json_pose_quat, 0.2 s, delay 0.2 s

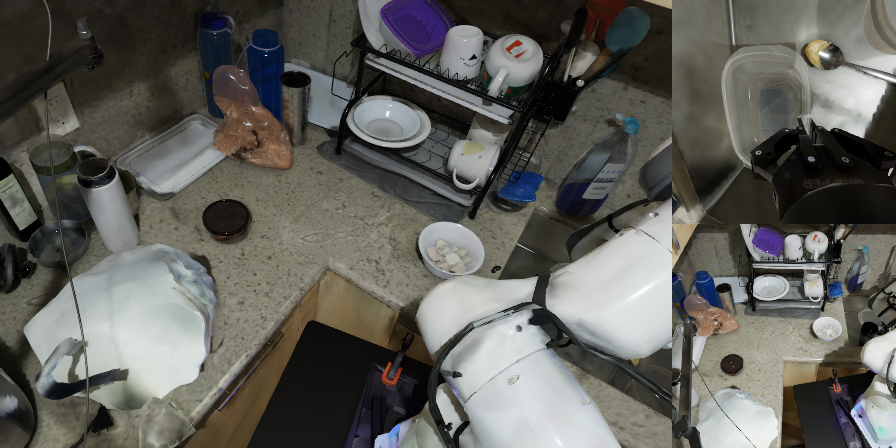R 490 -339 -96, 27 -4 -96, -95 15 -27, 13. Camera -264 151 855, 64 14 -76, 32 -94 9
{"arm": {"position": [0.490, -0.339, -0.096], "rotation": [0.089, -0.645, 0.752, -0.103], "gripper": 0.013}}

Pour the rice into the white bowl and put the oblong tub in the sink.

{"arm": {"position": [0.487, -0.334, -0.112], "rotation": [0.087, -0.643, 0.754, -0.098], "gripper": 0.000}}
